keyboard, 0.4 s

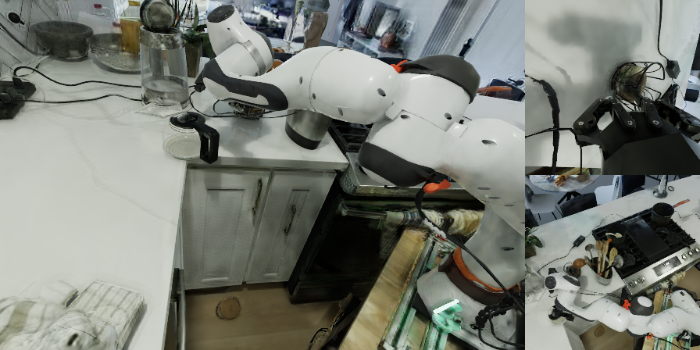R 7 383 856, 25 84 48, 35 -54 76, 42. Camera 439, 10 62 78, 99 -17 0

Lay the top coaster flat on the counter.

> d3 f16 w5
